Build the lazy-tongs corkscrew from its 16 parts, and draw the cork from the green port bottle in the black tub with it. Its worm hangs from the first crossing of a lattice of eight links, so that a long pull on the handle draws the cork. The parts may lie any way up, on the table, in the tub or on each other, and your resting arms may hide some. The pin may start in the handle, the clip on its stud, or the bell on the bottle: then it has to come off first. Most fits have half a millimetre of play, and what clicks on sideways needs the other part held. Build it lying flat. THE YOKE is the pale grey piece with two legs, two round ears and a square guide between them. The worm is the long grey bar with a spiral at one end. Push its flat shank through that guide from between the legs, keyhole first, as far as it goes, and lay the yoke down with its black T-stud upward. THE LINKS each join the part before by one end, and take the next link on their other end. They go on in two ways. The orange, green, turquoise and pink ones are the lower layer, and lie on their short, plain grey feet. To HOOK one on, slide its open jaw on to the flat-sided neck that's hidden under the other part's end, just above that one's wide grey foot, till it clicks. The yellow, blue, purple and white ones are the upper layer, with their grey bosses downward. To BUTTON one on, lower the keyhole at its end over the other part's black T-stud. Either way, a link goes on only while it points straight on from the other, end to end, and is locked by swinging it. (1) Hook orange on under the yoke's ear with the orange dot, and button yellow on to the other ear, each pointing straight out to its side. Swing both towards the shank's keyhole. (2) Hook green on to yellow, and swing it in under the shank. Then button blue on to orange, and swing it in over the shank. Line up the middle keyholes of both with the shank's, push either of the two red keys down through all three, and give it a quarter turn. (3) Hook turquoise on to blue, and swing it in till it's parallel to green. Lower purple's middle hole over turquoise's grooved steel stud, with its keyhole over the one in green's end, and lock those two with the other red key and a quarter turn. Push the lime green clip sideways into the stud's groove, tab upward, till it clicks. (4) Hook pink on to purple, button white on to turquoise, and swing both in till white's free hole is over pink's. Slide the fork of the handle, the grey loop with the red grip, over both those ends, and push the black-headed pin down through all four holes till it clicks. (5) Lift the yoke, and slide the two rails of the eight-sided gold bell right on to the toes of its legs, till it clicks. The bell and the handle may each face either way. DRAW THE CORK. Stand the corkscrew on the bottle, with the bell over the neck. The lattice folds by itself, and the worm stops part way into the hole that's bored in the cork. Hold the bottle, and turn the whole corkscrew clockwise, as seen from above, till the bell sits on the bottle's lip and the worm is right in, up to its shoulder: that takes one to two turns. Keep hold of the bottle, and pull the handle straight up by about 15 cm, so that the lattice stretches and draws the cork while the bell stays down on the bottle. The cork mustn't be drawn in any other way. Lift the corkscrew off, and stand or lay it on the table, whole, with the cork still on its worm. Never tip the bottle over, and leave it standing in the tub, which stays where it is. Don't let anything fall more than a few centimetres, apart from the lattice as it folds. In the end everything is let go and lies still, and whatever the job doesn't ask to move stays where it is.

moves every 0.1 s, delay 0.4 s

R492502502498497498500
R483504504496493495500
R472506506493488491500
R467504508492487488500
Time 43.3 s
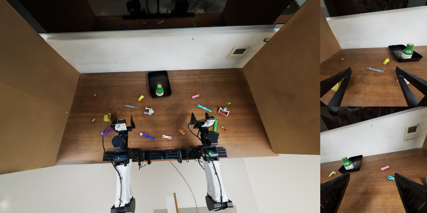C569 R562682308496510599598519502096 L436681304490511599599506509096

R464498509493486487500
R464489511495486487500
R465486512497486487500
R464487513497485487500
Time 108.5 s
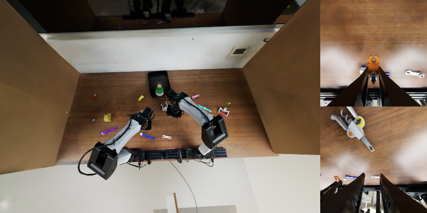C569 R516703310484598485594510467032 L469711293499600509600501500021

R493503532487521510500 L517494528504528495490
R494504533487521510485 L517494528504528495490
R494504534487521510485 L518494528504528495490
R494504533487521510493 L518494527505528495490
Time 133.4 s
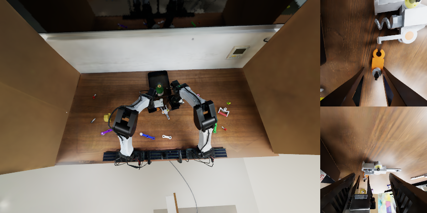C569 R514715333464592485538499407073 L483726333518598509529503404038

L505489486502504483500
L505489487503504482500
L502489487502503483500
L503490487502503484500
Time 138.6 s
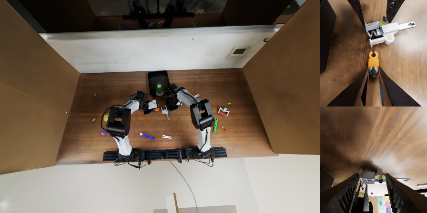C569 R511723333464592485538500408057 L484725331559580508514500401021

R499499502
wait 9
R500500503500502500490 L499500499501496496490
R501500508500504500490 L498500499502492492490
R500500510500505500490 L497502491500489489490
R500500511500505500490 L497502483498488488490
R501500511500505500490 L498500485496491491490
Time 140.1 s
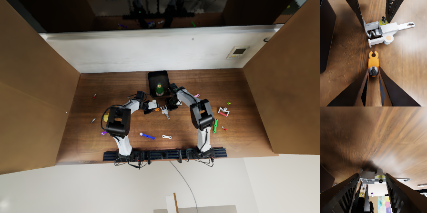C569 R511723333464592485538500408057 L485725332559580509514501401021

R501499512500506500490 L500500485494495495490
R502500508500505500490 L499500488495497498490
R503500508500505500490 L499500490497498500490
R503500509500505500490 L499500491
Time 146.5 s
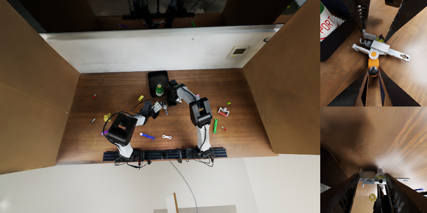C569 R511723342463593492525501403057 L495725331553570548565503424021

R498500497 L504500491499474499490
R498500498 L502500493499481499490
R498500498 L500500495499489499490
R498500499 L499499496499495499490
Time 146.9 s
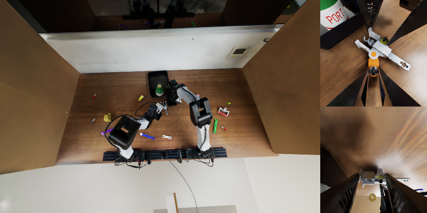C569 R511723343463593492525501403057 L497725329539571559582502443021

L500499496
L500499497
L499499497
L500499497
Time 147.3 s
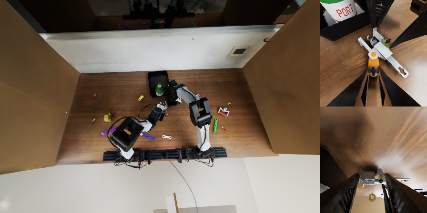C569 R510723342463593491526501403057 L498725328529571564591501458021

L500499497
L500499498
hold
hold
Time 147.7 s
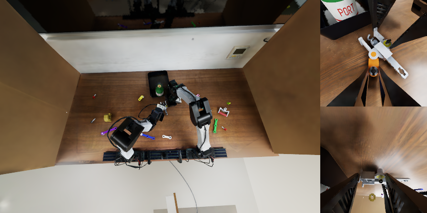C569 R510723342463592491526501403057 L497725328528571565592501460021

hold
hold
hold
hold
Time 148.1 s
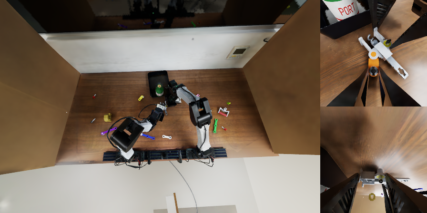C569 R510723342462592491526501403057 L497725328527571565592501460021

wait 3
L501500499500500500523
L501500499500500500523
L500500500500500500518
R508502504501502496490 L495499504
R508502504501502496490 L496498504
R508502504501502496490 L496498504
R508502504501502497490 L496498504
R507501504501502497490 L497498504
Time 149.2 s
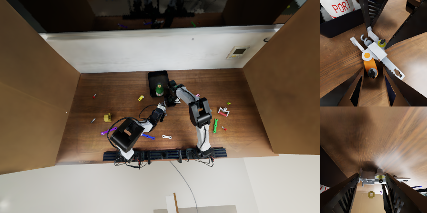C569 R508723341460591489527500404057 L498726326529572563591500458043

R507501504501502497490 L498498503
R507501504501501497490 L499498503
R505501503 L499498502
R503500502 L499498502
R501500502 L499498502
L499498502
L499498502
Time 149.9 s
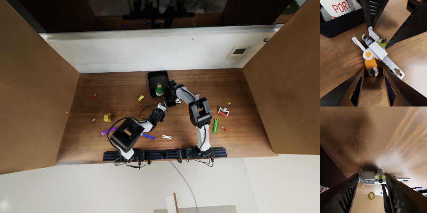C569 R509723341462592490526500404057 L498726326529572563591500458043

L499499502
hold
hold
hold
hold
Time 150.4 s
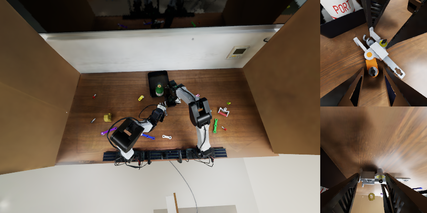C569 R509723341463592490526500404057 L498725326528572563591501458043

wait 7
R500501500500500500517 L499495497
R500501500500500500517 L497491492
R502497500500500500515 L495478487
R503493501 L492471481
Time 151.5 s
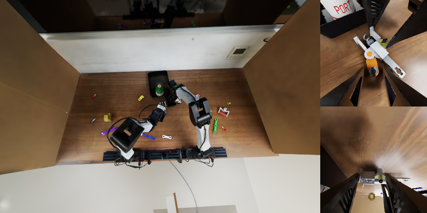C569 R509723341462592490526500404057 L498725326528572564591501459043

R504490501 L491469478
R507480503 L479481480495497500500
R510471503 L469494482490494501500
R503474507504499498460 L461504482485491501500
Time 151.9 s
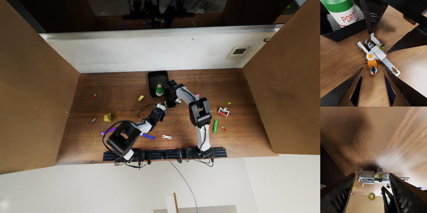C569 R509723341463592490526500403073 L498719326528571565591501459043

R494479510507498495460 L457505483484490500500
R489484510507498493460 L465500486486492498500
R484491508506498489467 L468496488487492497500
R482498509505500485478 L469494489487492497500
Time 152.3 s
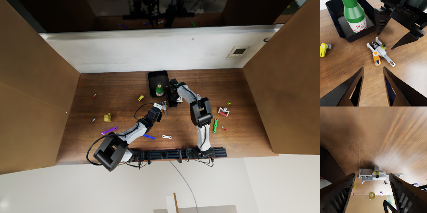C569 R512720341464592487525496403063 L490710322524574563593501463043

R484504509504501484500 L473492493489493497500
R486507509505502482500 L472490494489493497500
R487505512506503481500 L470491492488493497500
R487503512506503482500 L472491493489494497500
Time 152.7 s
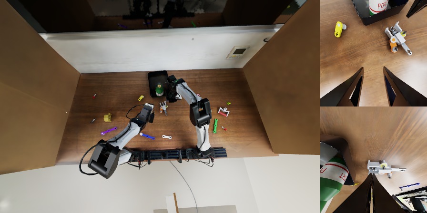C569 R509714346470595492527501404001 L475710317514584552597499475043

R490512510506503486500 L472490493489495497500
R494521508505502489500 L470491492488495498500
R497524505503502491500 L471492493490495498500
R498522503502502493500 L471493494489495498500
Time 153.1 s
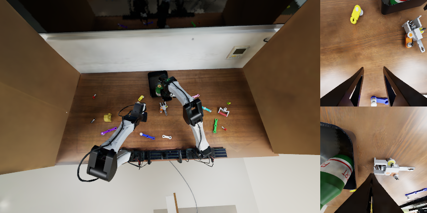C569 R504714349486599495528499404000 L462708314508591541599497489043

R497518501502501496500 L469495491487495498500
R496514501503501498500 L471497493487495498500
R497510497 L470498492487495498500
R500510491499501497500 L470498492487495498500
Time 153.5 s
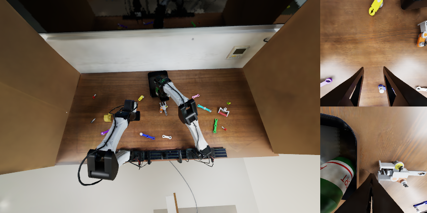C569 R503720351497600498528498404000 L449704312504595530600496500043

R500508489499501497500 L471498492488496498500
R499506491 L483500496491499498500
R499504491 L486501496492499498500
R499501492 L487502495491499498500
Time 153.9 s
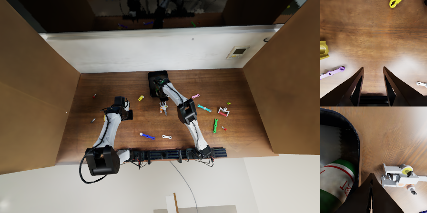C569 R502723353498600501527501404000 L437701309501598518599497512043

R499500492 L486502494492498499500
R498497492 L489502496493499499500
R498495494 L491502496493499499500
R498494494 L493503496494500499500
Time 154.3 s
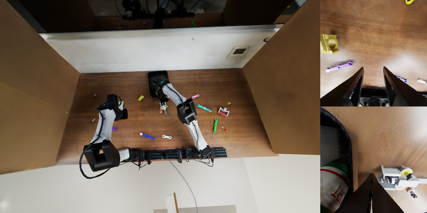C569 R502725351499600499527499404000 L429699308500600509598498517043

R498492493 L496505497495500499500
R498492492 L499505497496501499500
R499492490 L501505497496501498500
R499491489 L501505496496501498500
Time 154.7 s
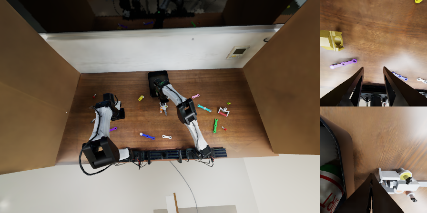C569 R503727350500600498527498404000 L425699307500600505598498521043

R499492489 L501505497496501498500
R499492489 L501505497496501498500
R498491491 L501504498497501499500
R498491492 L501502499
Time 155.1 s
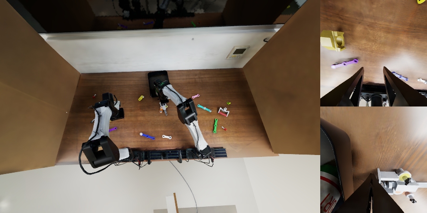C569 R503727349500600498526499404000 L424698307500600505598499521043

R497491493
R497491493
R497491493
R497491493
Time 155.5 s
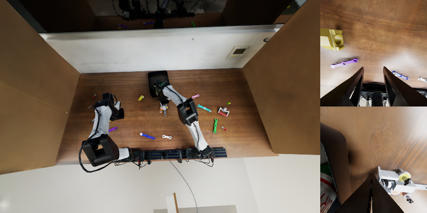C569 R504727348500600498526498404000 L424700306501600502598499520043

R497492496
R498492500
R500495502
R501498501
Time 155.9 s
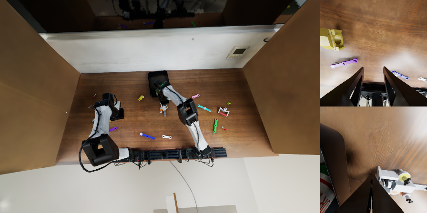C569 R504727347500600498526498404000 L424700306501600501598499520043

hold
hold
hold
hold
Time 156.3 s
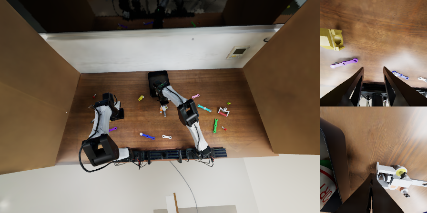C569 R503725346500600500526500404000 L424700306501600501598499520043

R500500499
R501500497
R501500495
R500499495
R500499497
R499500498
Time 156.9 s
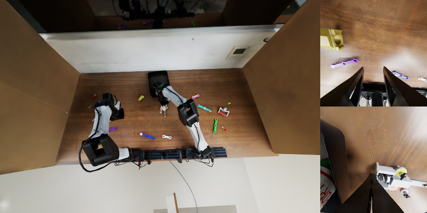C569 R503725346500600500526500403000 L424700306501600501598499520043

R499500498
R498500498
R498500499
hold
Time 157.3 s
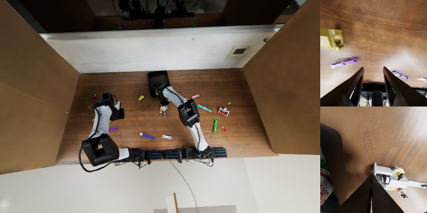C569 R504725345500600500526500403000 L424700306501600501598499520043

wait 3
R500492502 L506502509499505499500
R501484503 L512504517499510499500
R500471507 L518507527499516499500
R499461511 L521508532499520500500
R498466513503500502500 L516506527500516500500
